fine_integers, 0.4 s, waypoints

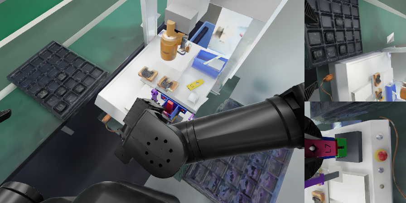R 356 10 183, 42 -18 -89, 39 92 0, 33. L 262 550 204, 71 -38 -58, -47 -88 1, 94. Camera 160 -9 711, 42 12 -90, 26 -96 0
35630,996,18316,5324,26146,-1346,3306,26194,55026,20391,25358,-6266,12955,9440

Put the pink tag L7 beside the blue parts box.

35544,1046,18812,5324,26146,-1346,2276,26194,55026,20391,25358,-6266,12955,9440
